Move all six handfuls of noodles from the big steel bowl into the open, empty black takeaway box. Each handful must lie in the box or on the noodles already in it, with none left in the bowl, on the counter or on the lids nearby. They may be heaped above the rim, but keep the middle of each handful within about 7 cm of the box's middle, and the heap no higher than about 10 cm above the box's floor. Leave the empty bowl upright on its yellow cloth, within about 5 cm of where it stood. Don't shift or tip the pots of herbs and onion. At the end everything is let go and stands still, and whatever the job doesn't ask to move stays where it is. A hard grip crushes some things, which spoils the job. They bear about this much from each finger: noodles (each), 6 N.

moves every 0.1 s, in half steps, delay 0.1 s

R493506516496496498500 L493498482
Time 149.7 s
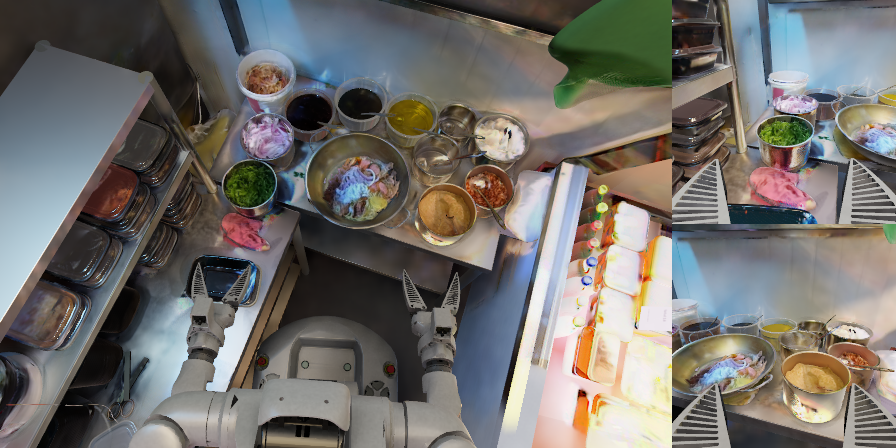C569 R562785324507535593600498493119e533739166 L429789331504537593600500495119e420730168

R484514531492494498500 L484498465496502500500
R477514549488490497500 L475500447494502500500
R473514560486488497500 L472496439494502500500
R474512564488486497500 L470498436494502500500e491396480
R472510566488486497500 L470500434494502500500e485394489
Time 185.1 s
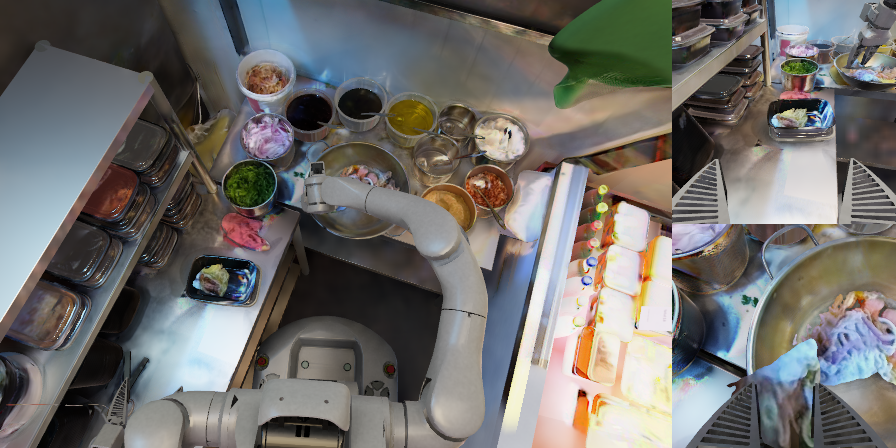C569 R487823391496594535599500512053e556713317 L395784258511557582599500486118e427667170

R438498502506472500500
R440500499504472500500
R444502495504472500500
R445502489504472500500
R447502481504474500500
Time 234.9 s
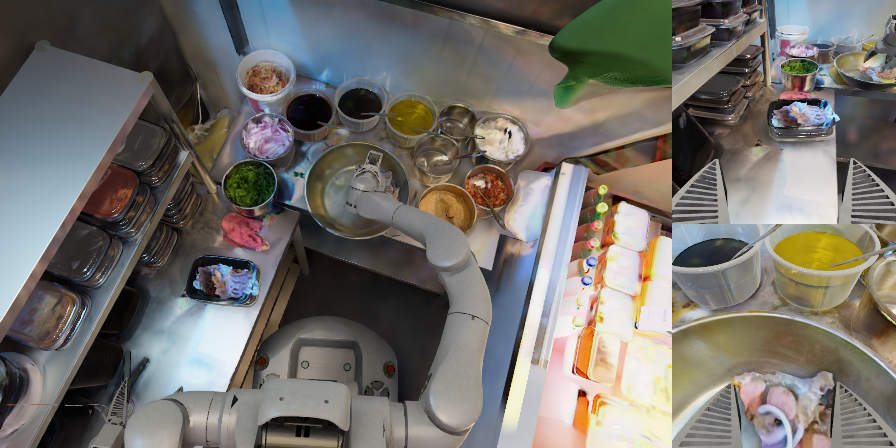C569 R534835422520579559595499469092e565733310 L395784258511557582599500486118e427667170

R504536498
R502538498
R500536496
R500534496
R500522496
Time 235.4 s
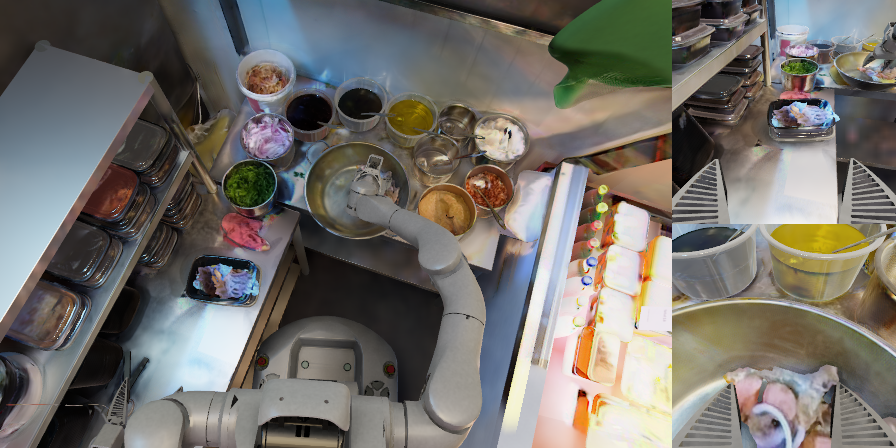C569 R535843422520579559595500468092e562737309 L395784258511557582599500486118e427667170

R492512498498498498493
R484506501498498498493
R480504501
R482504499
R492510496
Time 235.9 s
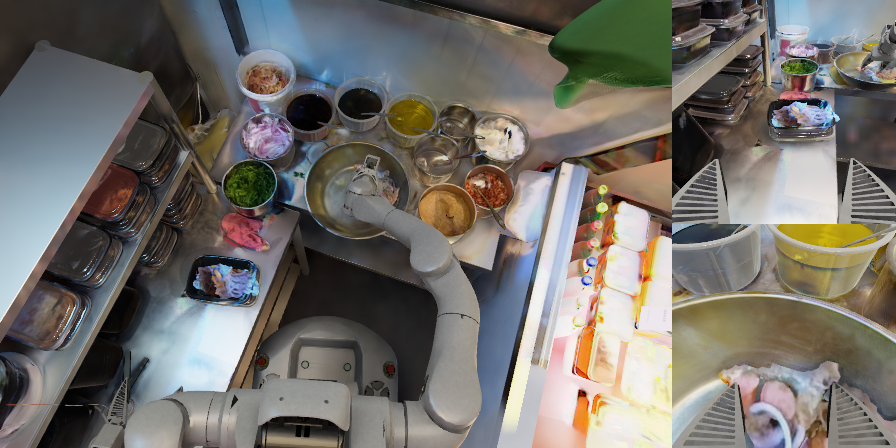C569 R533844423521579558595499469085e558738309 L395784258511557582599500486118e427667170

R498514494
R502516494
R502516494
R502512494
R500508494
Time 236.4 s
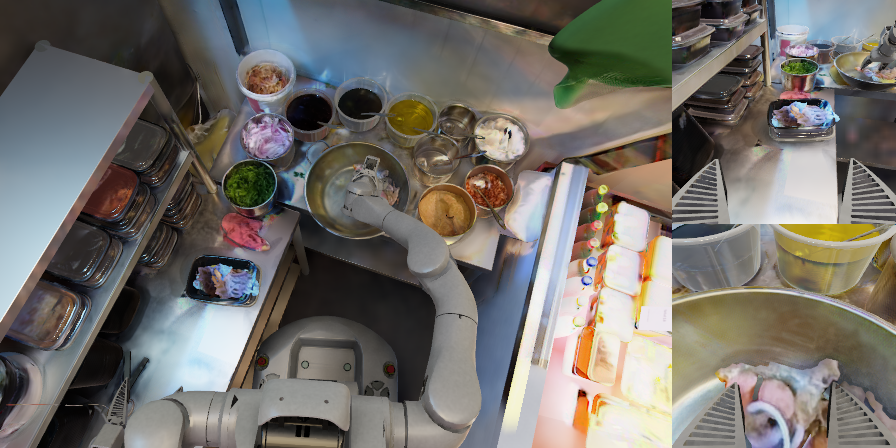C569 R533846423520579558595499468085e557740308 L395784258511557582599500486118e427667170

R500506494
R500506494
R500506494
R502504496
hold
hold
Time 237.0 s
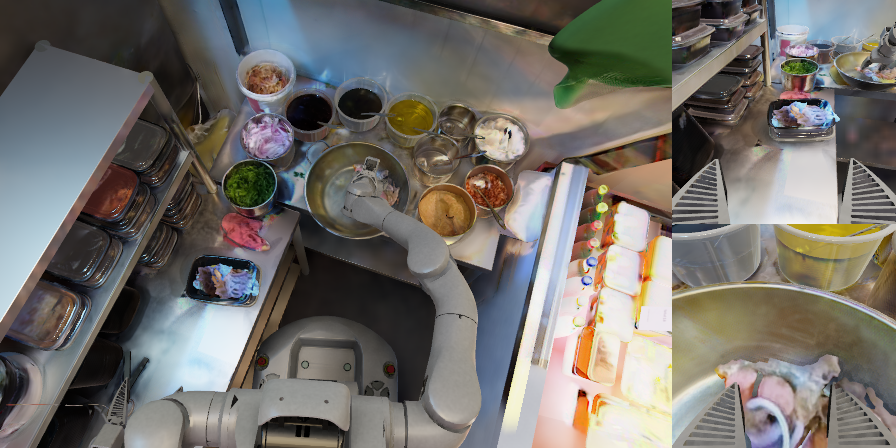C569 R532846422520579558595499469085e557740308 L395784258511557582599500486118e427667170

hold
R500500500500500500493
R500500500500500500493
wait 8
R500486498
R498470496
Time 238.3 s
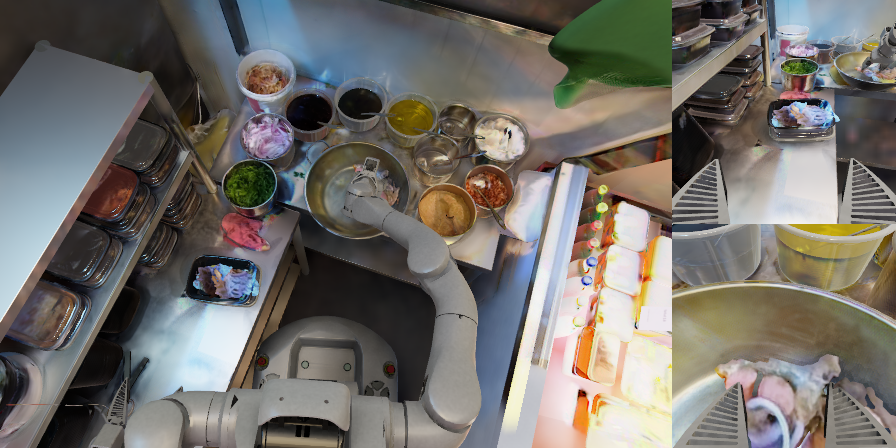C569 R532846422520579558595499469080e558739309 L395784258511557582599500486118e427667170

R496448498
R494430502
R492424502
R492424502
R496450504
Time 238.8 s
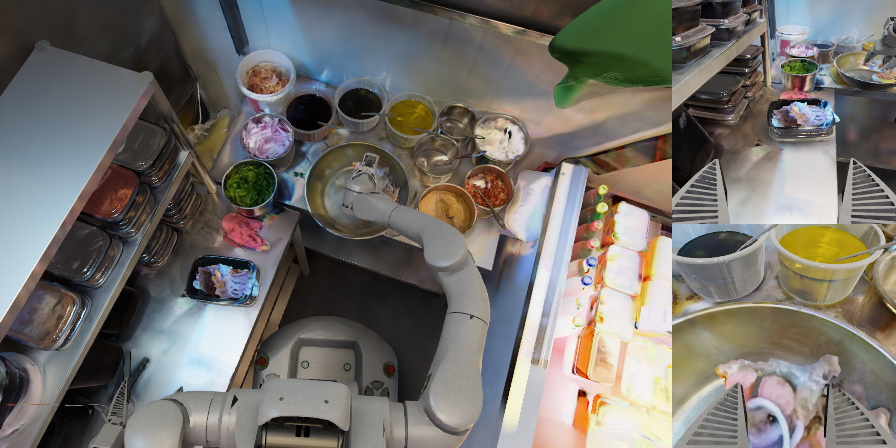C569 R531834420520579557595498470080e565732311 L395784258511557582599500486118e427667170

R498476508
R498492504
R498494504
R498494504
R498494504
R498494504
R498496502
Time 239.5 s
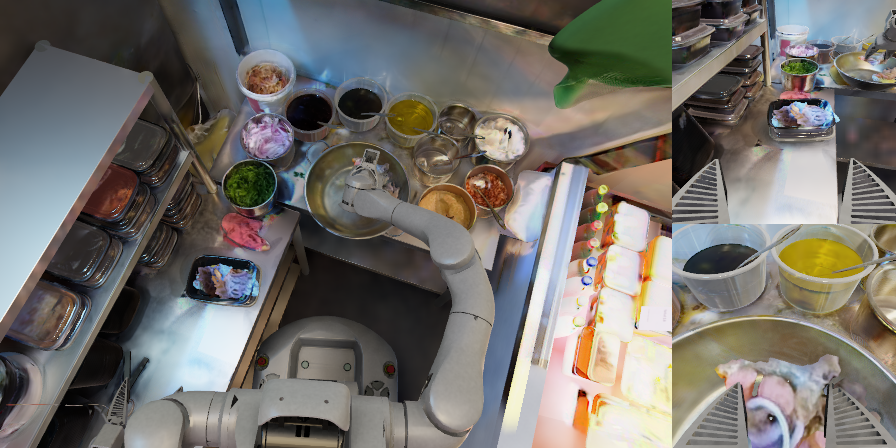C569 R531830420520579558595498469080e567729311 L395784258511557582599500486118e427667170

hold
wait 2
R482494493500496500500
R465488486500490500500
R449480481500484500500
R445476479502480498500
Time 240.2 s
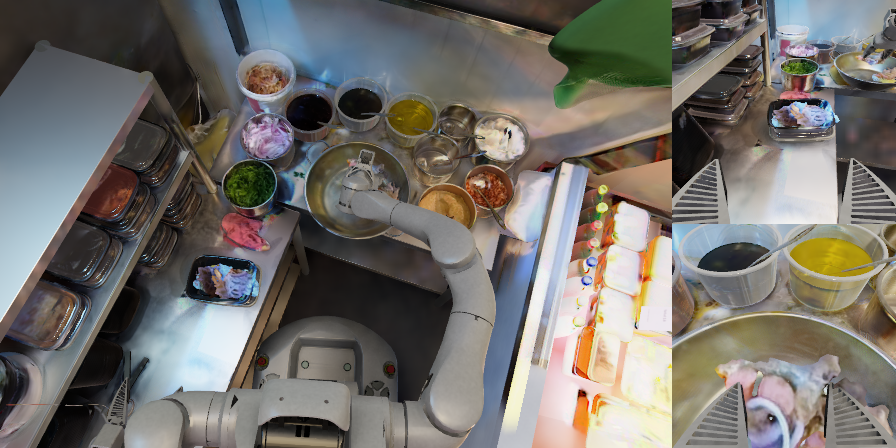C569 R526828418517579558596499473080e567727312 L395784258511557582599500486118e427667170

R442478475502478498500
R442482475500480498500
R441484477500480498500e496468508
R437486476502476498500e495468510
R431484476502476500500
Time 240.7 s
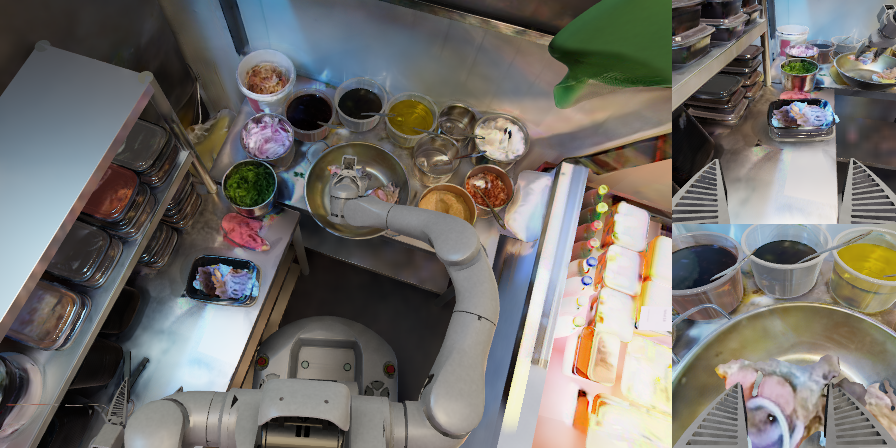C569 R509824411506579561600499492080e568721313 L395784258511557582599500486118e427667170

R433488476502478500500
R432496472500478498500
R432500470500476498500
R432498472500476498500
R434500472500476498500
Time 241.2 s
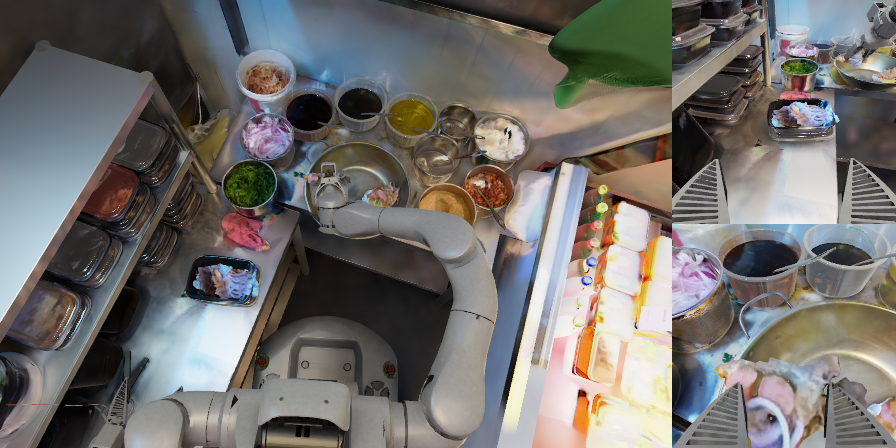C569 R494822406495579561600499508080e566718314 L395784258511557582599500486118e427667170

R434498472500476498500
R434500470500478498500
R434500470500478498500
R434500468500476500500
R436498466502476500500
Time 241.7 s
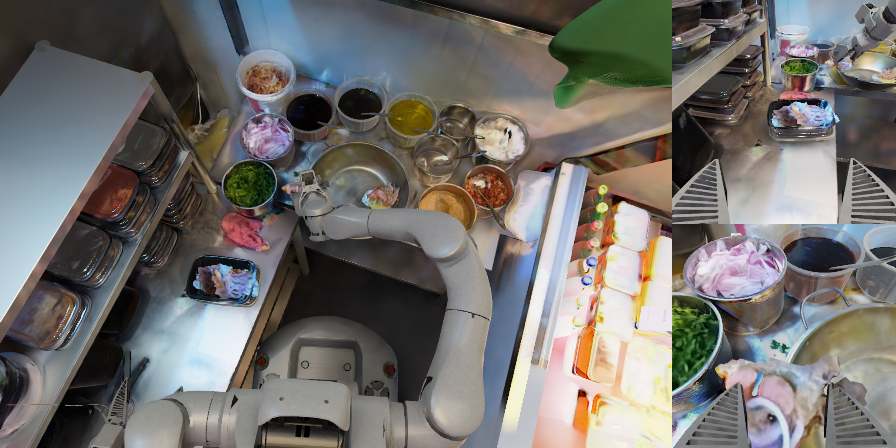C569 R476821398483579559596500528080e561717316 L395784258511557582599500486118e427667170

R438500463502476498500
R439500457500476498500
R441500457500476498500
R443500455500474498500
R443500455500474498500
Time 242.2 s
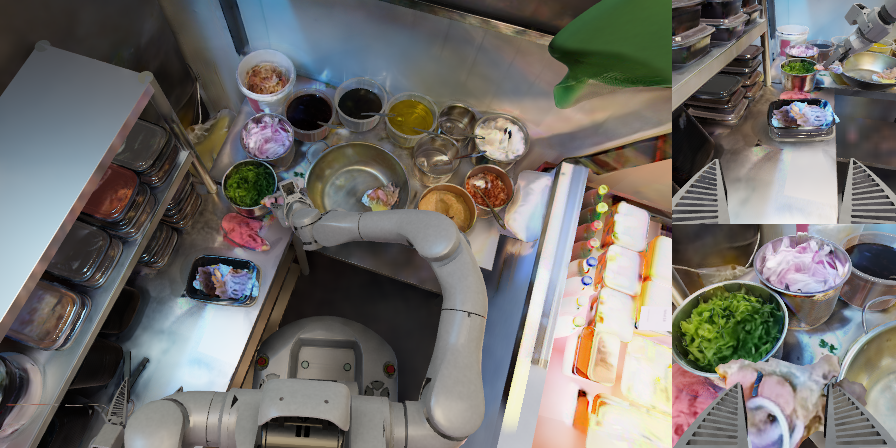C569 R460820389471579554588500547080e558715316 L395784258511557582599500486118e427667170

R447500453502474498500e494508500
R449500449502472498500e496510498
R453506443498474498500
R455504444498474498500
R451498445500474500500
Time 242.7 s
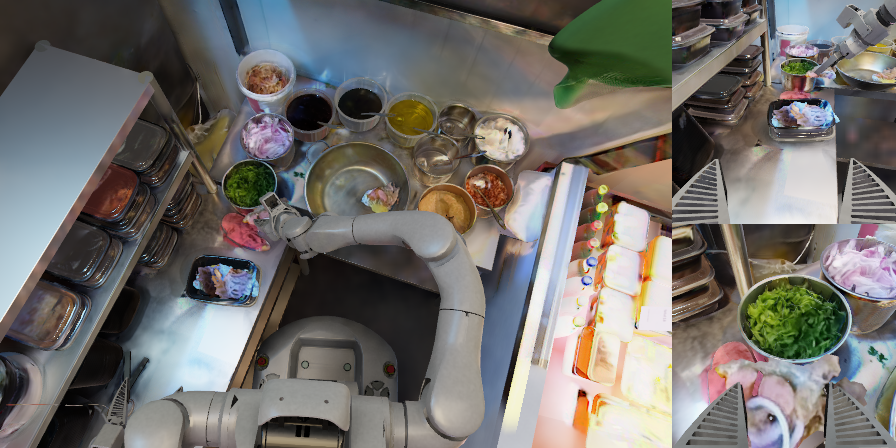C569 R448820378462579548578500563080e556715317 L395784258511557582599500486118e427667170

R453498445502474498500
R457502442502474498500
R457502442502474498500e490508499
R457502442500474498500e490512499
R456504438498474498500
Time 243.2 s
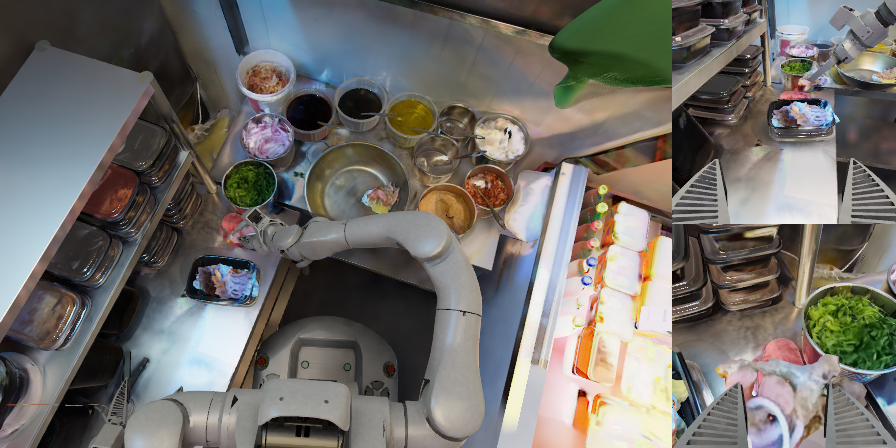C569 R436818365452578539562499578080e553714317 L395784258511557582599500486118e427667170

R457504440500474498500
R455500446502474500500
R455498448502474500500
R457500448502476498500
R459500446502476498500e474510497
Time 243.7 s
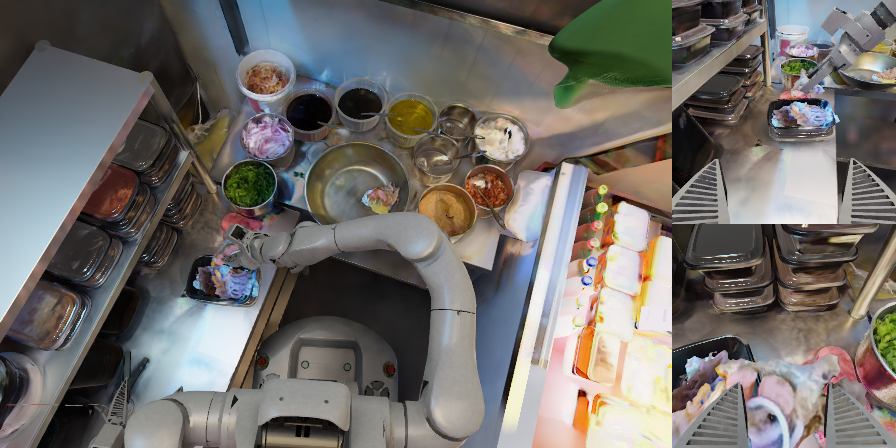C569 R424818350444578527544500590080e548714317 L395784258511557582599500486118e427667170

R457500446502474498500e474512497
R463506448500476498500
R467504456500480498500
R472502466500484498500
R485502483502490498500
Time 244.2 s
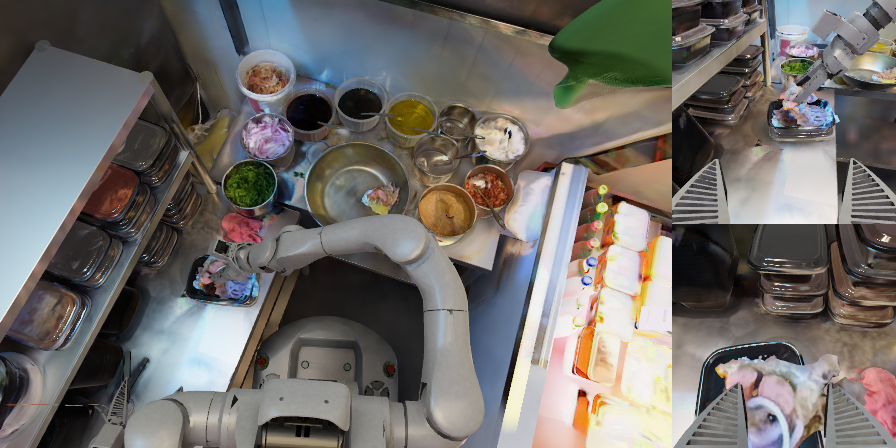C569 R414817338440579516526500597080e542715317 L395784258511557582599500486118e427667170

R487500487502492500500
R487500485502492500500
R487502485502492500500
R489502489502492498500
R492502492500494498500
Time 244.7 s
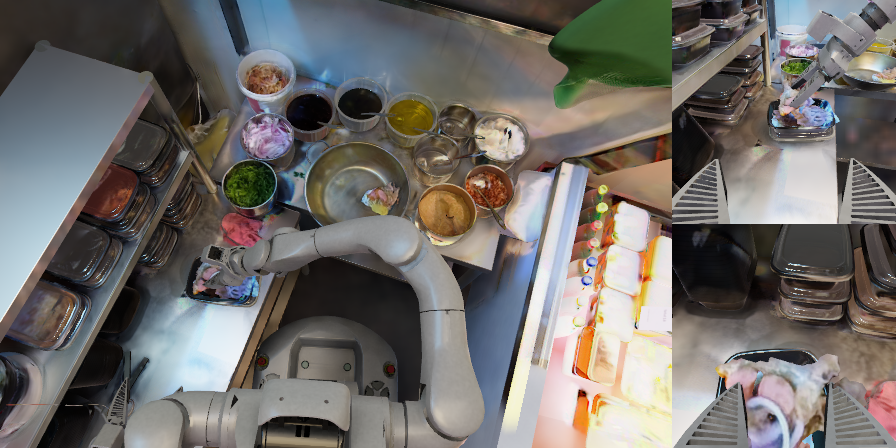C569 R410817334439579512519499598080e539715317 L395784258511557582599500486118e427667170

R494502494e496514498
R496502492502496500500e500514498
R499508490502496498500
R497506490500494498500
R500506494
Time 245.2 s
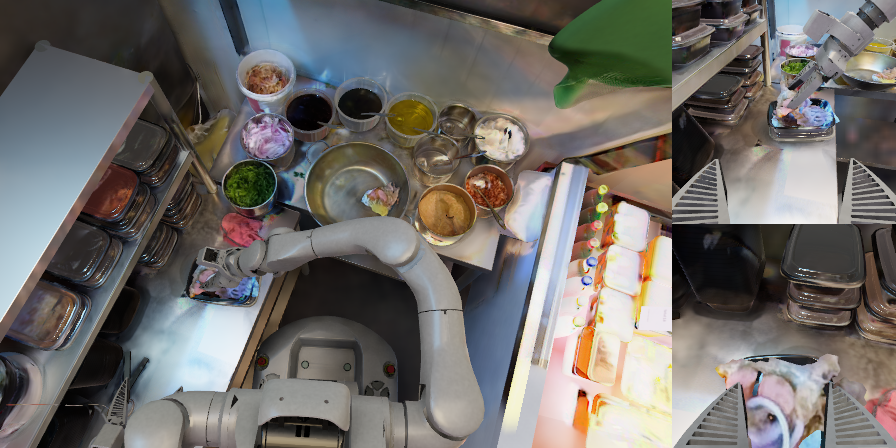C569 R408816331439579510516500599080e538716316 L395784258511557582599500486118e427667170

R502506502
R504506502
R504506502
R504506502
R504506502
R504504500
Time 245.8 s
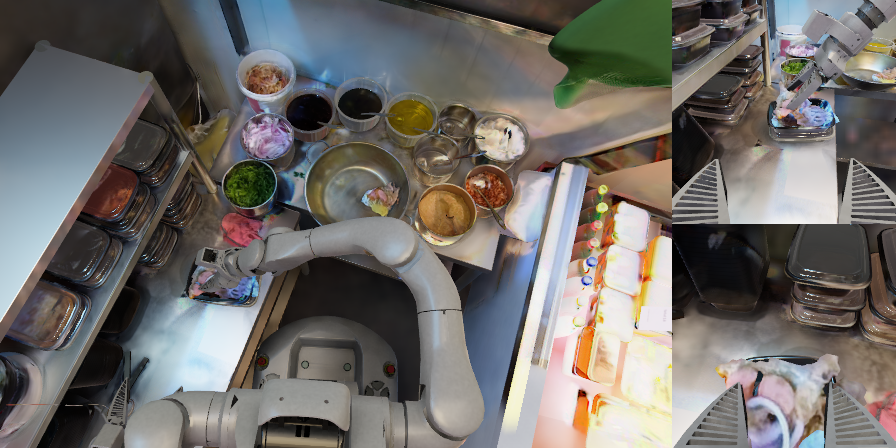C569 R408816331439579509515500599080e537716316 L395784258511557582599500486118e427667170

R502502500
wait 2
R502512500
R502522500
R500526500
R496524498
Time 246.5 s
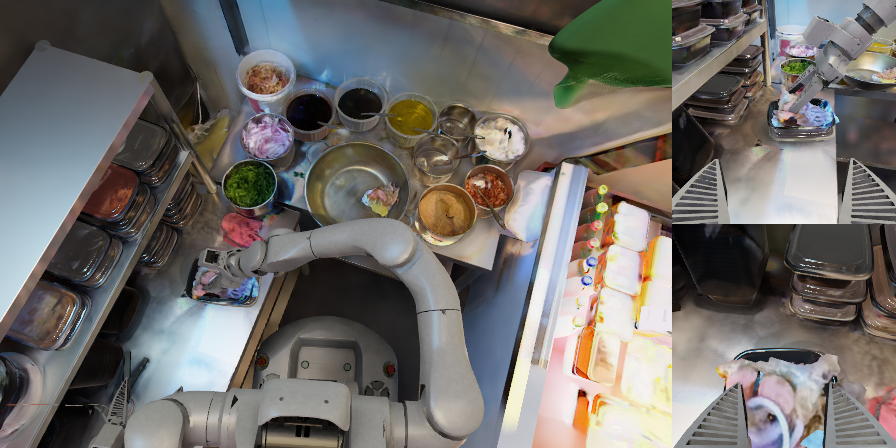C569 R409820332440579510514499599079e537717316 L395784258511557582599500486118e427667170

R496518498
R496512498e504524496
R498506500500500502514e504518496
R500504500500502500514
R500500500500502500508
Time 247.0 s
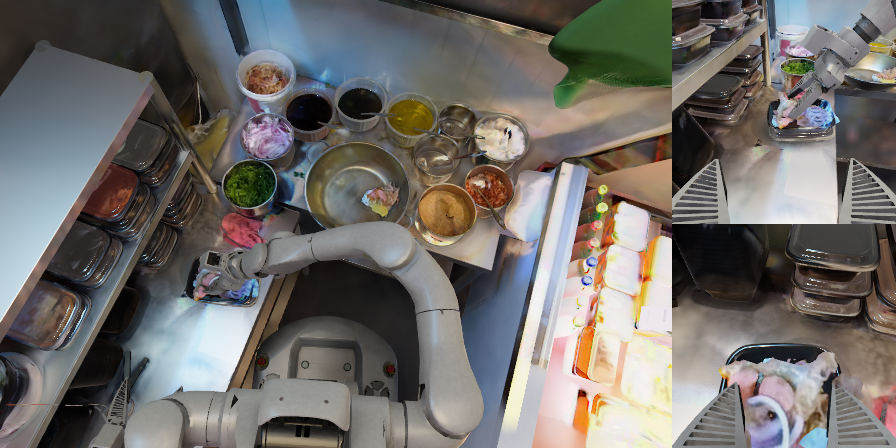C569 R409823332440579510514498599091e537721315 L395784258511557582599500486118e427667170

R498498496
R500500496
R500500496
R498482496
R498466498
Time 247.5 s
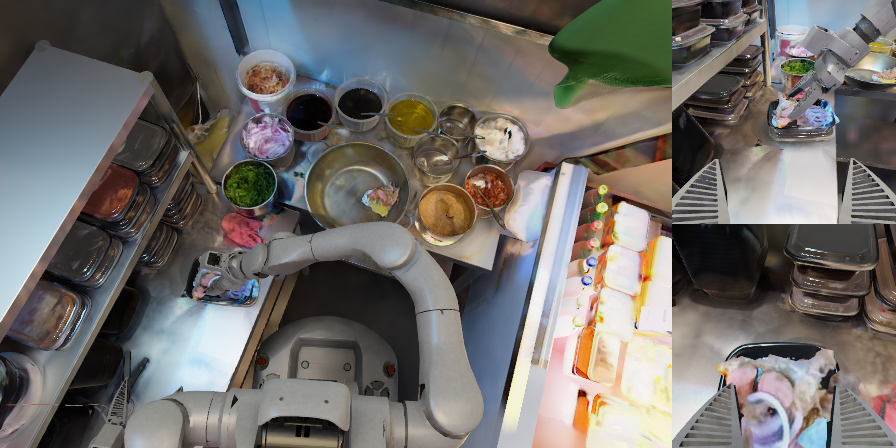C569 R408823331439579510515499599092e537720315 L395784258511557582599500486118e427667170

R500450504
R502442506
R502462506e508488504
R502486506e506502500
R504504504
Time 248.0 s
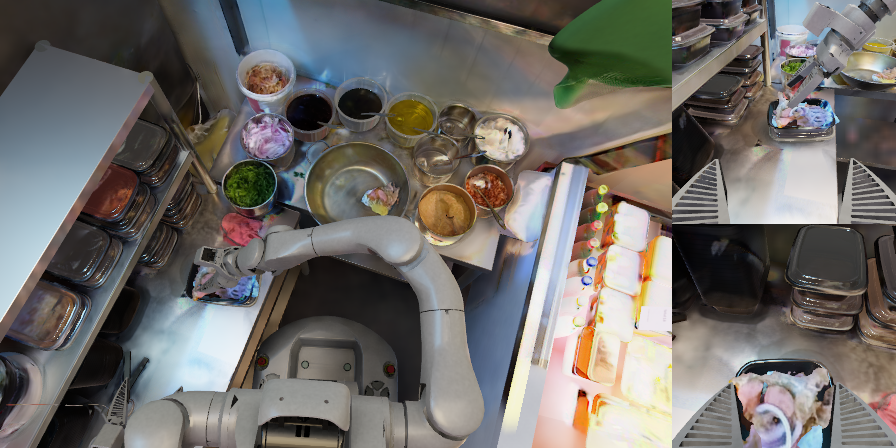C569 R408813331439579510515499599092e538716316 L395784258511557582599500486118e427667170

hold
hold
R502500504
hold
hold
hold
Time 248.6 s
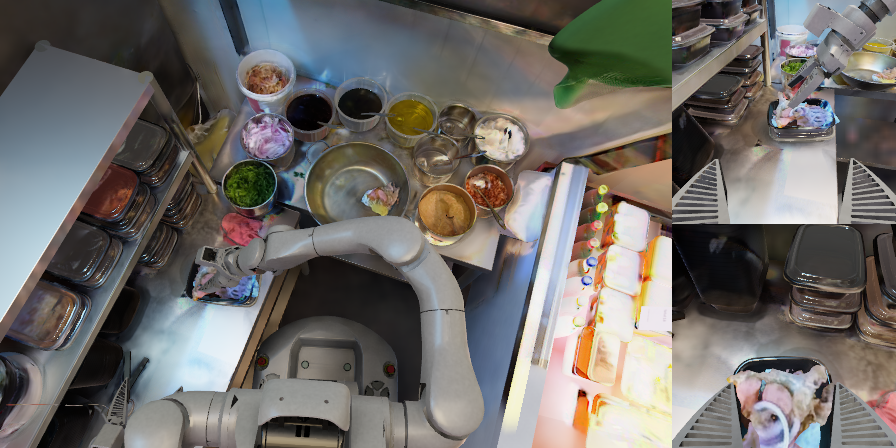C569 R409813331439579510515499599092e540717316 L395784258511557582599500486118e427667170

hold
R514502507500506500488
R529502516498514500488
R539504522496522500494
R544502526494526500500
R548504525494528500500
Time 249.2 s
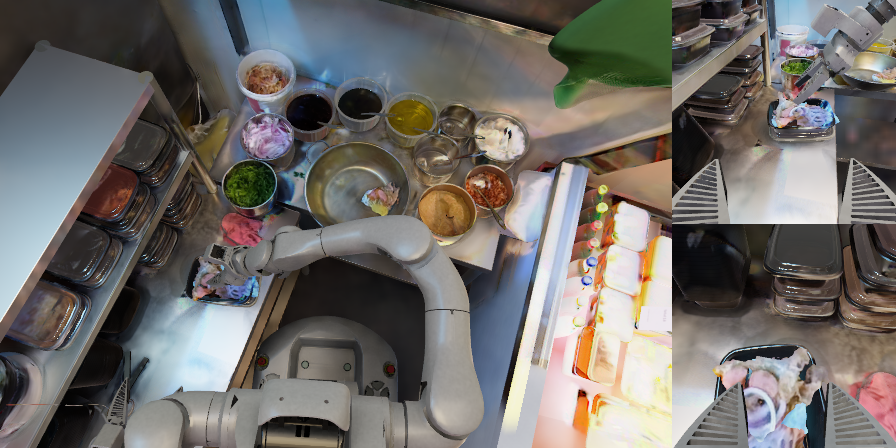C569 R416815336442580517528500596079e545718316 L395784258511557582599500486118e427667170

R548502527496528500500
R548504525494526500500e540528494
R548502525494526500500e538530492
R553512523494528498500
R551510523494528498500
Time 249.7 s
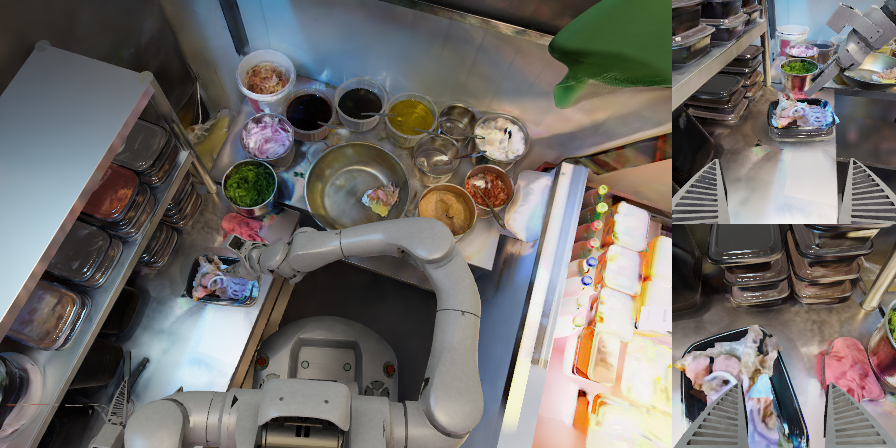C569 R428815343447581527547502588079e553722315 L395784258511557582599500486118e427667170

R548504525494528500500
R548504527496528500500
R548504527496526500500
R548504525494526500500
R548504527494528500500e527520488
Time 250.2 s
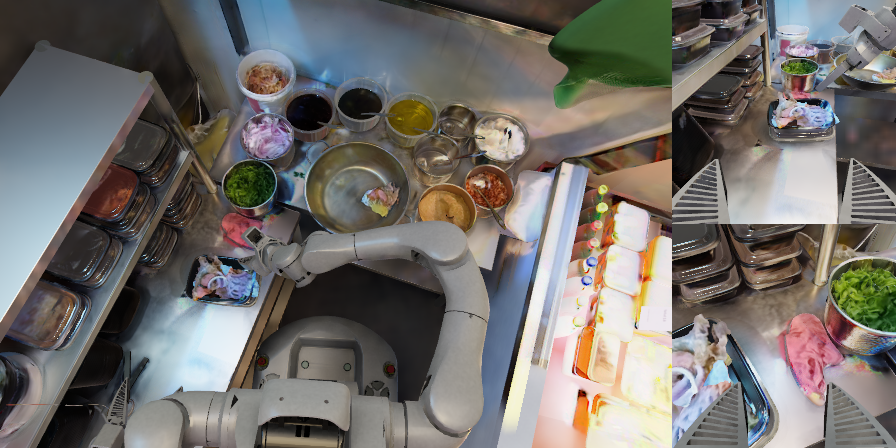C569 R441817350456582536566503575079e560726314 L395784258511557582599500486118e427667170

R548506527496528500500e525518489
R551510523494528500500
R551508523494528500500
R550506525496528500500
R548506525496528500500
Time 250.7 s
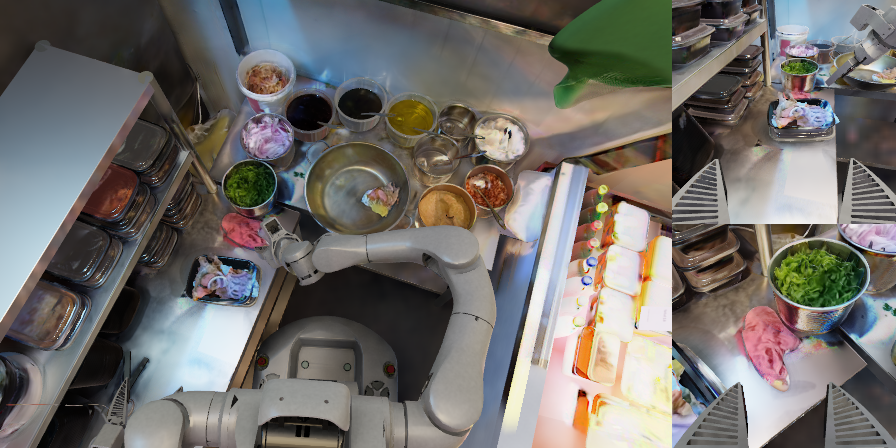C569 R454818357466584543582505557079e565728312 L395784258511557582599500486118e427667170

R550506525494528500500e514482501
R550506525494528500500e512472505
R548498535498526500500
R550500533498526500500
R554506529496528498500
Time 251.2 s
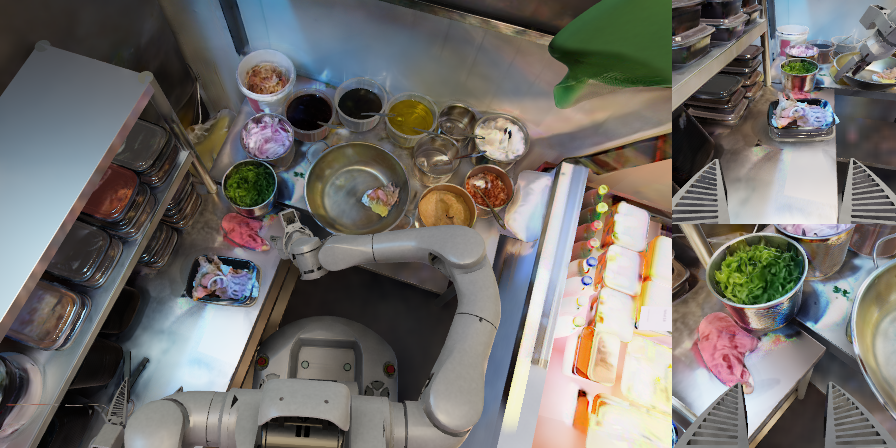C569 R466820364476585547593506536079e568726311 L395784258511557582599500486118e427667170

R552506527496528500500e502476506
R550506529496528500500e502470508
R546494537498528500500
R550498535498528498500
R552502531496528500500
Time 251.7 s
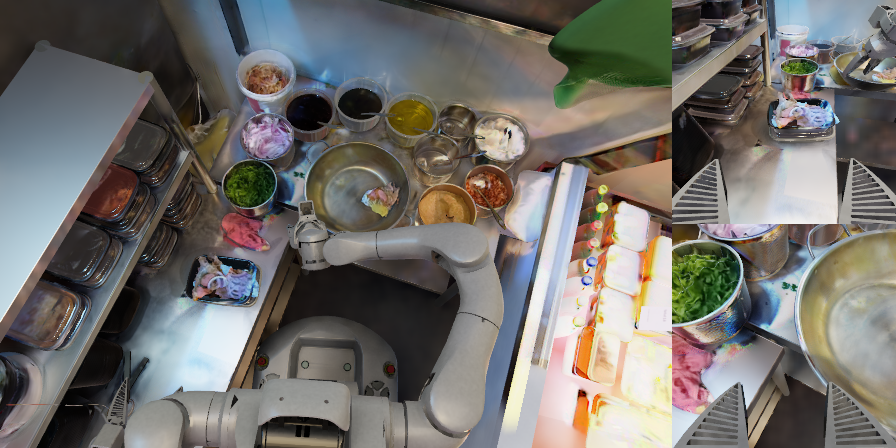C569 R479821371489587548599506513079e570723312 L395784258511557582599500486118e427667170

R552502533498528500500
R554504533498530498500e493468510
R552502533498528498500e489468511
R546494537498526500500
R550498535498528500500
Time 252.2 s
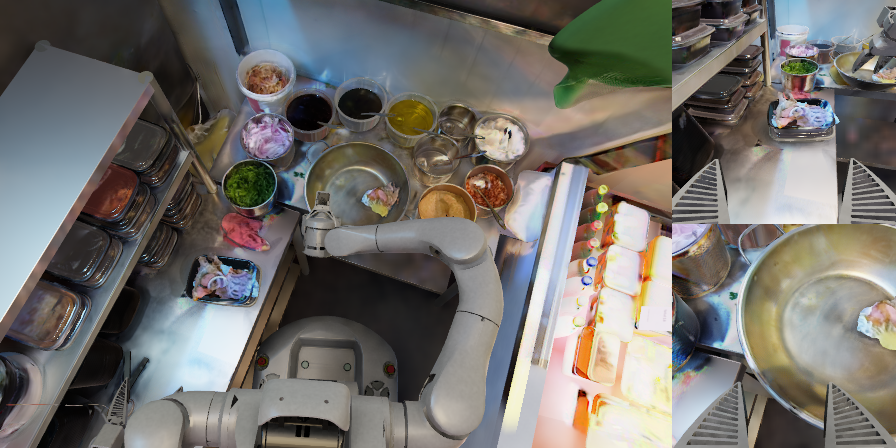C569 R493823378502589546599505488079e569718313 L395784258511557582599500486118e427667170

R552502533498530498500
R552504531498528498500e486480507
R550500533498526498500
R548498535498528500500
R550504531496528500500
